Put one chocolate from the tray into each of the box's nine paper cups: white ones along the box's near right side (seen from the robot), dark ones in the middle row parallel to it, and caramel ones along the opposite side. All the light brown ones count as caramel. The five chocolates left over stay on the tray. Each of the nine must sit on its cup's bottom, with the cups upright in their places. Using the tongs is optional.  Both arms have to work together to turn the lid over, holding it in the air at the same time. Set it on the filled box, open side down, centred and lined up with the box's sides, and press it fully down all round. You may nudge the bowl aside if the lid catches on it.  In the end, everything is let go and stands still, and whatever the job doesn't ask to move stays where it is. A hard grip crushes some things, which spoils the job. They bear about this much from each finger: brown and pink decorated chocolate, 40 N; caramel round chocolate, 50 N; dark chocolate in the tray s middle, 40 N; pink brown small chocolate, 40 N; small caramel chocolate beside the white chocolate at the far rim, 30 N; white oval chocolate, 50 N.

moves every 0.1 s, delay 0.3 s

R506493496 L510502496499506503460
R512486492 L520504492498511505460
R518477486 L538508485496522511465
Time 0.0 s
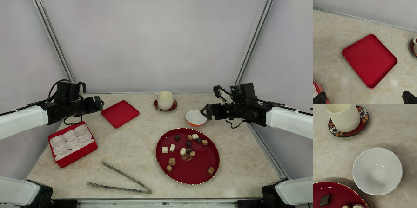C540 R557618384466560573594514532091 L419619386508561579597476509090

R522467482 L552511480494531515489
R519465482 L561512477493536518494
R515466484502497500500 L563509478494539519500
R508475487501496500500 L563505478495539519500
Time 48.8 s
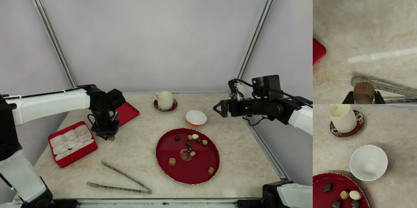C540 R567606376466559573594514532091 L439637351495600503600505492023

L424494526503479499500
L424494526503480500500
L432498525503482500500
L439502527503484500500
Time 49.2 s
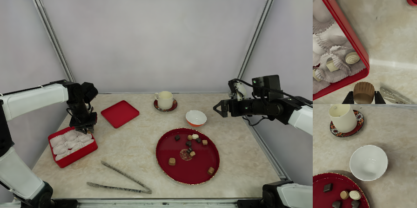C540 R567606376466559573594514532091 L414637360494600503598505522023

L452510525503487500500
L460514523503490500500
L473513519503493500500
L481509517504496500500
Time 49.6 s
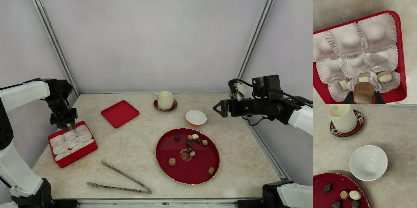C540 R567606376466559573594514532091 L391638365493600501590505544023

L490503514504498500500
L496498512504500501500
L499496509503500501500
L500496508
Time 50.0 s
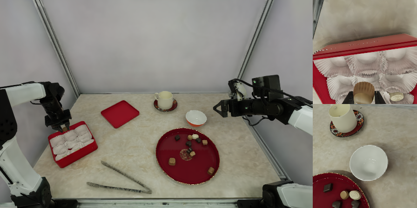C540 R567606376466559573594514532091 L381644369493600500585506552023

L500496507
L501496507
L501496506
L501496505
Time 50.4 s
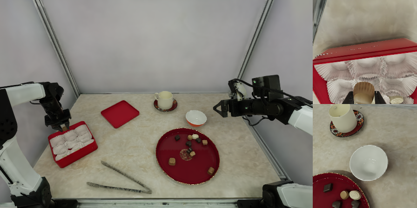C540 R567606376466559573594514532091 L381644370493600501585505552023

L500497503
hold
hold
hold
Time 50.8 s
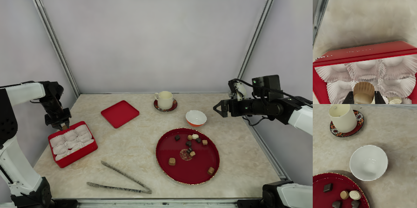C540 R567606376466559573594514532091 L381643371493600503585504552023

hold
L502509499
L503517499
L503528499
L504538496
L503541495
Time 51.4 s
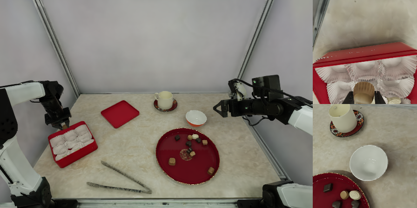C540 R567606376466559573594514532091 L380643372493600504585504552023

L503538497
L502529499
L502523500
L502517499
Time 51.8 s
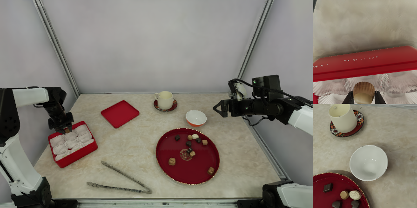C540 R567606376466559573594514532091 L381652371493600503585505552023

L503514497
L503511495
L503510493
L503509492498500499514
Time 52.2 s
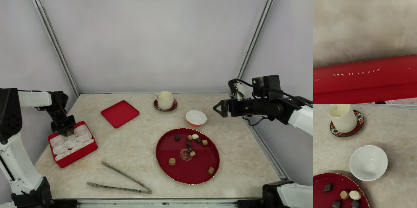C540 R567606376466559573594514532091 L381658373493600504585504552023

L503509491498500499505
L504508490
L503508490497500499495
L503506492
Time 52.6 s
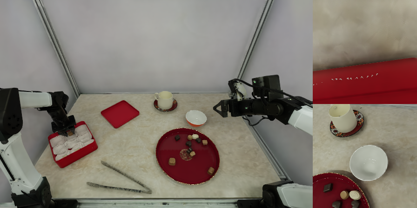C540 R567606376466559573594514532091 L380658373493600506585503552030

L502502497
L501501498
L501489499
L501478499
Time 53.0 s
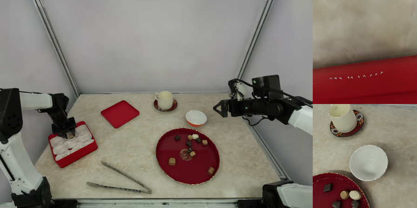C540 R567606376466559573594514532091 L381660371493600504585504552028

L500461499
L500445501
L503438502503501501500
L507439498503501501500
L520453490502503501500
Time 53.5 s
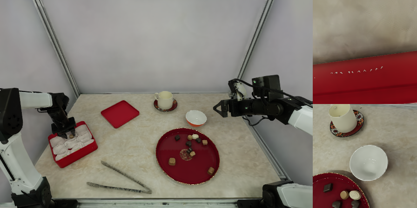C540 R567606376466559573594514532091 L381658371494600501585505552028

L531466485502504502500
L547477479503507502500
L558483475505508503500
L567489470506509504517
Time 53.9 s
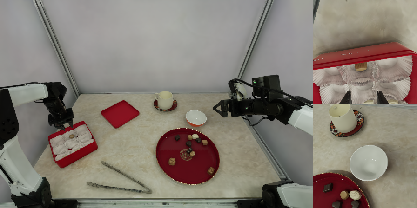C540 R567606376466559573594514532091 L385644372493600505587503550028

L570490471508508505517
L572491474511507505511
L571491477513506504500
L571491479514505503500
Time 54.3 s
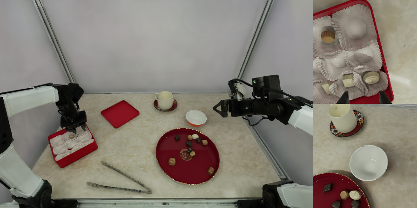C540 R567606376466559573594514532091 L406641364493599507593504537039

L571490480514505502500
L571490480514504502500
L572491481514504501500
L575490484514504501500
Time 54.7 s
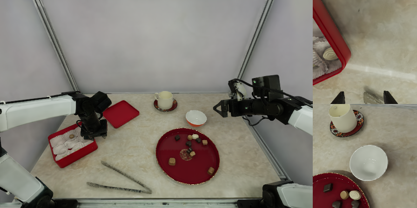C540 R567606376466559573594514532091 L432642353492598516598505521045

L578489486515504500500
L579487486515505499500
L578488484515506499500
L577494485514506499500
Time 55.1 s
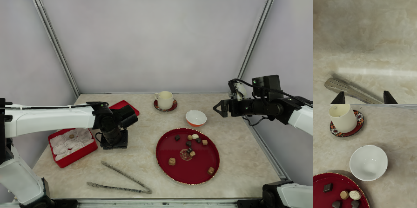C540 R567606376466559573594514532091 L456642343492597524599506509045

L576500485514507500500
L569508492513506500500
L562514497512506501500
L550513505511504500500
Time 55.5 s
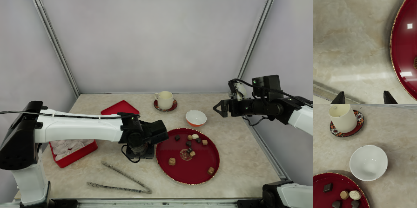C540 R567606376466559573594514532091 L483643334498594535600503497045

L545511510511504499500
L534504512510503498500
L527499512509503498500
L517493511508502498500
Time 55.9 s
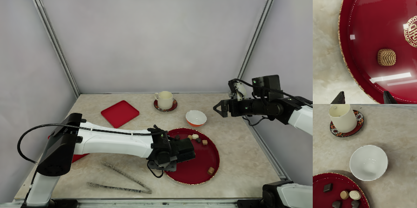C540 R567606376466559573594514532091 L502651330500591540599505489045

L512489511507502498500
L508487510506501498500
L507487509506501499500
L507488509506501499500
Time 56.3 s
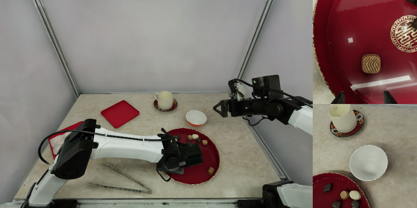C540 R567606376466559573594514532091 L509655331501590543599505487045

L506488509506501499500
L503491508505501500500
L501495505503501501500
L500498503
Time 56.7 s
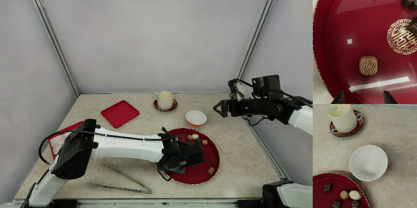C540 R567606376466559573594514532091 L510654331502589545599504487045

hold
L498501500
L498502500
L498502499
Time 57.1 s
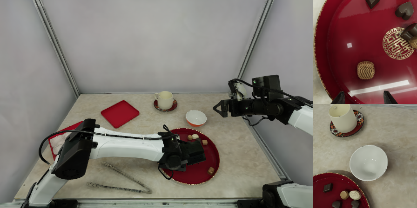C540 R567606376466559573594514532091 L511652333503588548599504486045

L498502499
L498501500
hold
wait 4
L501506504
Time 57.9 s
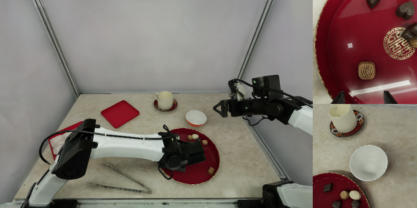C540 R567606376466559573594514532091 L511652333503588548599505486045

L502512508500499499500
L503519511
L505523513
L504524515
L503523515
L502519511
L503515508
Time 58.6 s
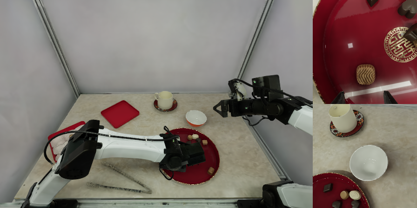C540 R567606376466559573594514532091 L511656335502588548599505486045

L502511505
L502509504
L500508504
L500508504
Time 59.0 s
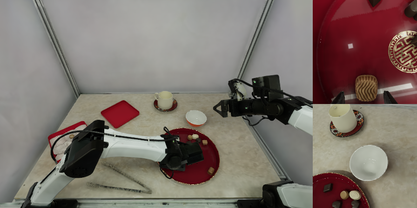C540 R567606376466559573594514532091 L512660338502587549599505487045

L499507503499499500495
L499507503499499500495
L499507503499499500494
L499504503499499499494
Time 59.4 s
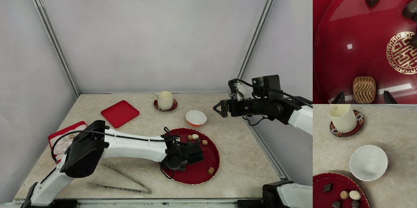C540 R567606376466559573594514532091 L512661338503587549599505486044

L500503502499499499494
L501502501499499499494
L501502499499500499494
L501502499499500499494
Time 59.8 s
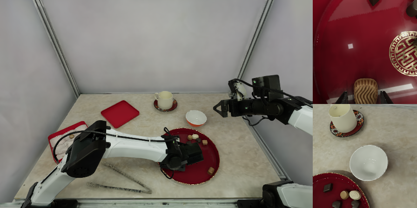C540 R567606376466559573594514532091 L512662338502587549599505487036

L500502499499500499494
L499502499500500500494
L499501499500500500494
L499501499500500500495
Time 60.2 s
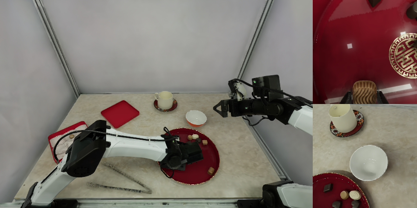C540 R567606376466559573594514532091 L512662339502588548599504487028

L499501499500500500507
L499490497
L499479496
L499462493
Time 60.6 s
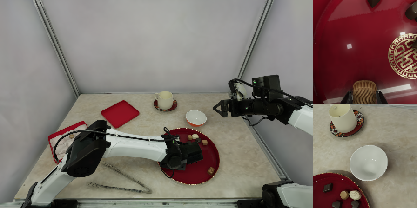C540 R567606376466559573594514532091 L512662339503587548599504487027

L498446490
L497432489
L494424489
L481427494501499497500
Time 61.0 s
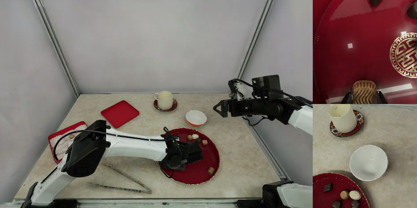C540 R567606376466559573594514532091 L512661339501588548599506487027

L471432502501498497500
L454444512501497497500
L439459518501496499500
L426473527501495499500
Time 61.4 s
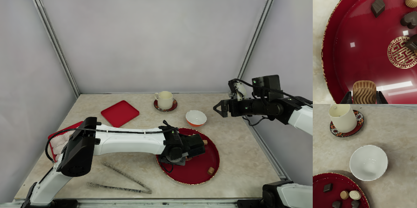C540 R567606376466559573594514532091 L509648337500588547599507488027

L428478532502495497500
L432479533503496495500
L436479533504497494500
L437480532504498493500
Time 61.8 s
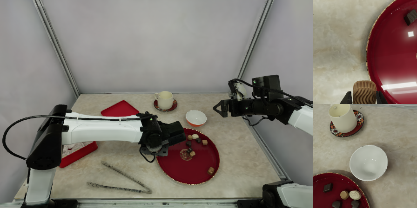C540 R567606376466559573594514532091 L489641342494589546599509494027

L436482532504499494500
L436483533504499495500
L437483533504500496500
L437485533504501496500
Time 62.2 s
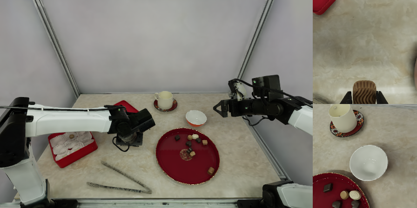C540 R567606376466559573594514532091 L464640351491589545600509502027

L436486532504501497500
L435486533505502497500
L436486534505502498500
L436487534505503498500
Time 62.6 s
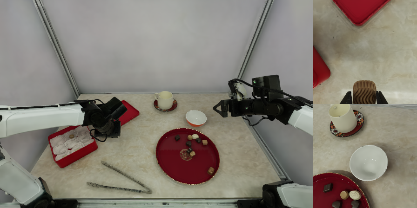C540 R567606376466559573594514532091 L440639360490589544599507510027

L436487534505503499500
L442492532505504499500
L449495530505505499500
L461503526505506499500
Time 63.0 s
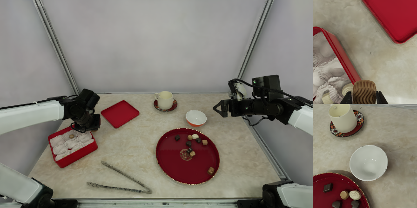C540 R567606376466559573594514532091 L415639369487590542598505518027

L470512524504506500500
L481513520504506500500
L488509517504506500500
L496500515505505500500
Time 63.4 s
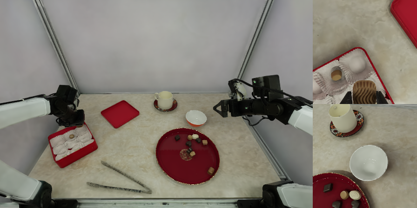C540 R567606376466559573594514532091 L396640376487589543598504522027

L500494513506504500500
L502493510505503500500
L502493508504503500500
L502494507503502500500
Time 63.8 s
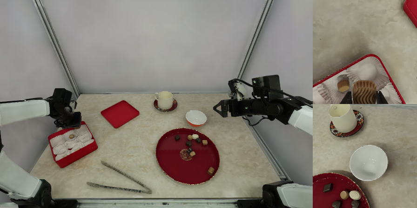C540 R567606376466559573594514532091 L391645378487590543598504519027

L502494507503502500500
L502494507503502500500
L501494506503501500500
L501495505
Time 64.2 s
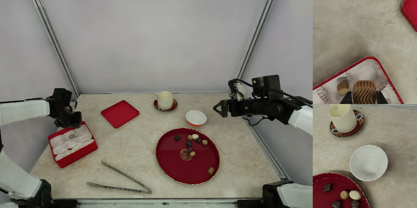C540 R567606376466559573594514532091 L391645379488589544598504518027

L501496503
L501496502
L500496502
L500497502
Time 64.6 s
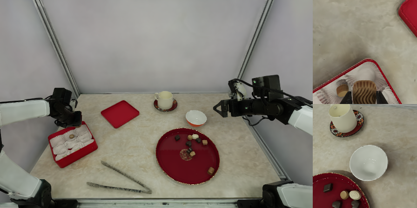C540 R567606376466559573594514532091 L391645380489588546598504517027

L500497502
L500497502
L500497502
L500497501
L500497501
L500498501
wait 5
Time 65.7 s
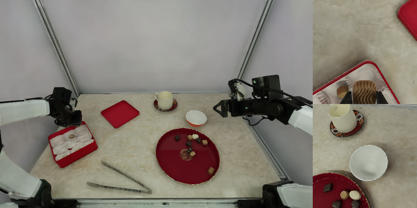C540 R567606376466559573594514532091 L391644381488588547598504517027

L501507499
L501514500
L501524500
L501534498
L501543494496500500500
L500543493496500500500
L500534495
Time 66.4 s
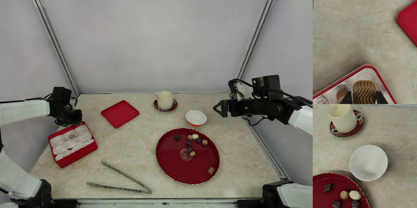C540 R567606376466559573594514532091 L391644382488586549598503517027

L501527496
L501521496
L501519495
L501518493
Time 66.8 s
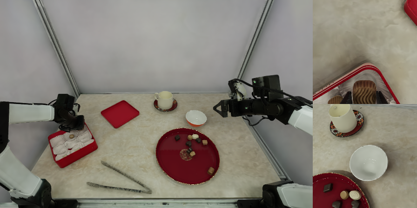C540 R567606376466559573594514532091 L391653382489587548598504517027

L501518491497500500500
L501517490496500500514
L501517489496500500505
L501516490496500500500
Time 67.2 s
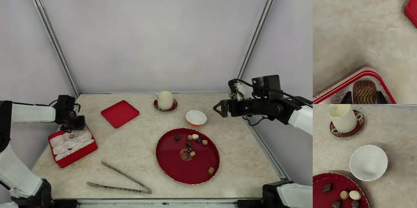C540 R567606376466559573594514532091 L391654383489586550598503517027

L501516490495500500495
L501515490495500500500
L501510494497500500500
L501505496
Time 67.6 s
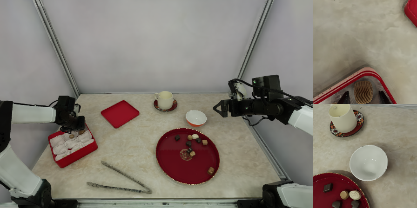C540 R567606376466559573594514532091 L391656383489586550598503517033

L501489499
L501475501
L500458501
L500441503
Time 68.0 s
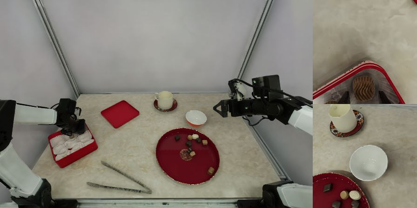C540 R567606376466559573594514532091 L391659380489588546598504517033

L504435504503502500500
L508441499501505500500
L521460489496511501500
L531474483493517503500
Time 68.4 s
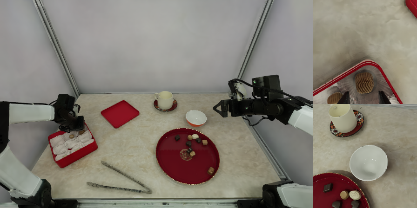C540 R567606376466559573594514532091 L391651381489588546598504517033

L549483478492527505500
L560485476492534507500
L571484475493541509500
L576483475494545510500
